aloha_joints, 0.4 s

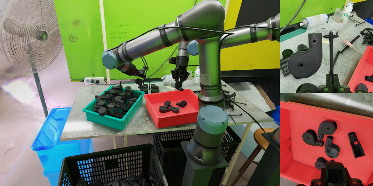R joints -39 -114 -87 -76 116 30, 400 228 166, -38 18 -91, 26 -92 -29, 26. L joints -30 -104 -103 -97 46 115, 492 439 196, 41 -71 -58, -73 -64 26, 5. Camera -499 608 644, 86 -13 -50, -14 -99 1
[-0.526, -1.807, -1.800, -1.685, 0.798, 2.002, 0.06, -0.689, -1.988, -1.522, -1.328, 2.021, 0.525, 0.30]

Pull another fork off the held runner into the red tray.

[-0.519, -1.803, -1.814, -1.678, 0.775, 2.925, 0.00, -0.605, -1.972, -1.696, -1.332, 1.967, 0.708, 0.00]
